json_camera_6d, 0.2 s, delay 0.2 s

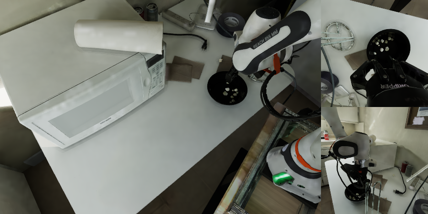R 321 -133 928, 0 44 90, -67 67 -33, 43. Camera 864, 0 -45 -89
{"arm": {"position": [0.321, -0.133, 0.928], "rotation": [0.746, 0.596, -0.297, -0.666, 0.669, -0.331], "gripper": 0.043}}

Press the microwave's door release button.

{"arm": {"position": [0.322, -0.132, 0.923], "rotation": [0.747, 0.593, -0.299, -0.665, 0.670, -0.330], "gripper": 0.043}}
